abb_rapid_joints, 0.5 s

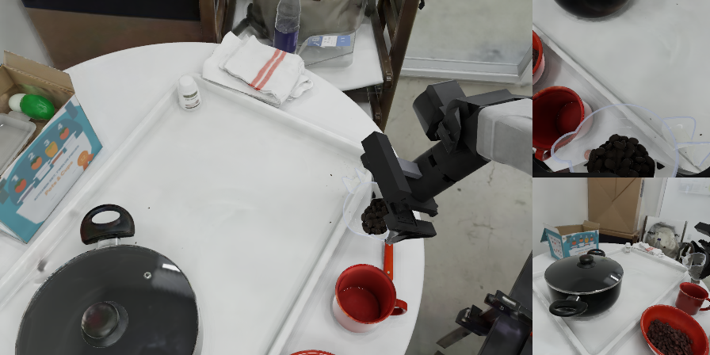R joints -44 105 71 -55 -37 -87, 284 -182 104, 43 42 -80, 69 -72 0, 69. Camera 268 206 776, 27 -45 -85, -85 -52 0
MoveAbsJ [-44.1,105.5,71.4,-54.7,-37.0,-87.5], vmax, fine, tool0;
g_MoveTo 69.4;

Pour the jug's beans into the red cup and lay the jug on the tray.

MoveAbsJ [-35.5,92.3,62.2,-60.2,-11.0,-92.4], vmax, fine, tool0;
g_MoveTo 44.5;
